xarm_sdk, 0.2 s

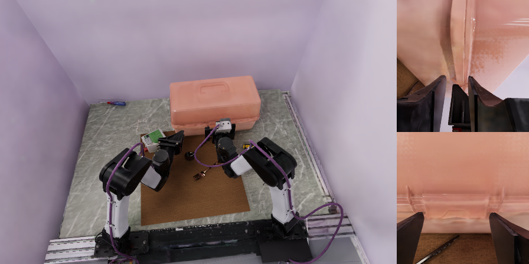R 450 -111 111, 100 3 -2, 3 -100 2, 78. L 421 60 112, 97 -23 -5, 5 -1 100, 26. Camera -117 5 946, 55 -3 -84, -8 -100 -2
right.set_servo_cartesian([449.8, -111.1, 110.6, 139.8, -88.5, 41.9])
right.set_gripper_position(780)
left.set_servo_cartesian([420.5, 59.8, 112.3, 93.0, 0.1, 76.8])
left.set_gripper_position(264)

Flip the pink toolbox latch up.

right.set_servo_cartesian([453.8, -110.5, 118.9, 16.2, -89.4, 165.8])
right.set_gripper_position(778)
left.set_servo_cartesian([420.5, 59.8, 112.4, 92.9, 0.2, 76.8])
left.set_gripper_position(260)
